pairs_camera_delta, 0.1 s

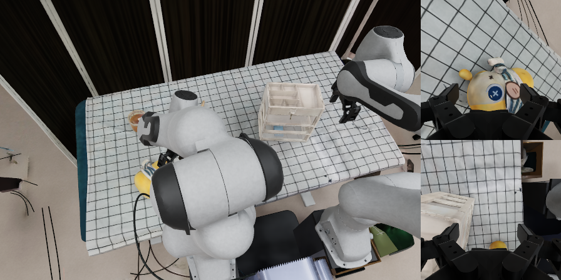R 446 -102 996, -1 53 85, 14 84 -52, 85. L -142 95 1072, -21 70 68, -62 44 -65, 85. Camera 1106, 0 -51 -86

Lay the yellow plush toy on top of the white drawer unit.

L: position x=-4 y=+5 z=-2 rotation rx=+0.0 ry=-0.9 rz=+0.0 grip=-1
